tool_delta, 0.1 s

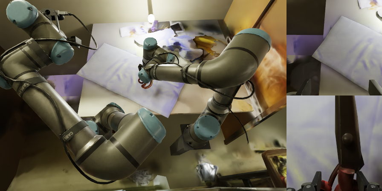R 26 896 621, 0 100 0, 93 0 -37, 58. L -367 537 550, -5 87 49, 100 3 6, 88. Camera 980, -1 89 46, 100 1 0

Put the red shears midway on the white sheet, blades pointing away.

R474426501500500505460
